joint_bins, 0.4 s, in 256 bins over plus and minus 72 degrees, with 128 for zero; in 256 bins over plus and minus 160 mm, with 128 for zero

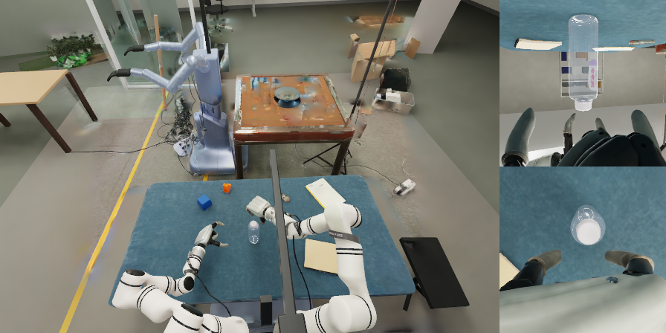R joints 97 -67 4 -100 -7 36 -52, 465 -8 209, -1 0 -100, 75 66 -1, 52, tips 4 92 129, -4 138 140, -16 84 83, -30 82 72, -46 85 63. L joints -32 -81 -13 -100 54 59 -5, 425 159 136, 20 -95 -24, 98 21 0, 93, tips 25 69 142, 32 150 143, 36 81 84, 45 81 68, 59 83 57. Camera -127 42 1236, 67 -3 -74, -7 -100 -3

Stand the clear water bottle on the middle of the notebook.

130 126 128 130 130 128 128 151 128 127 129 128 128 128 128 128 128 128 128 128 128 128 128 128 128 128 128 128 128 128 255 128 128 128 128 128 128 128 128 128 128 128 128 128 128 128
